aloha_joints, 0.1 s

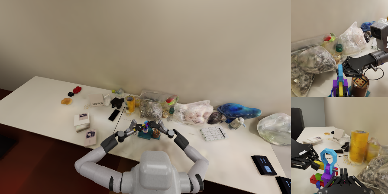R joints 34 40 -55 -91 48 -3 17, 517 24 217, 53 85 -8, 85 -53 0, 0. L joints -50 67 72 -113 -66 9 -7, 470 79 224, 57 -73 -37, -79 -62 1, 9. Camera -42 72 1269, 65 -1 -76, 0 -100 2
[-0.865, 1.163, 1.261, -1.979, -1.157, 0.161, -0.115, 0.12, 0.586, 0.700, -0.951, -1.580, 0.837, -0.051, 0.299, 0.00]

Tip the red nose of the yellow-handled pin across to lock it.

[-0.865, 1.163, 1.261, -1.979, -1.157, 0.161, -0.115, 0.00, 0.569, 0.757, -0.932, -1.625, 0.863, -0.052, 0.309, 0.00]
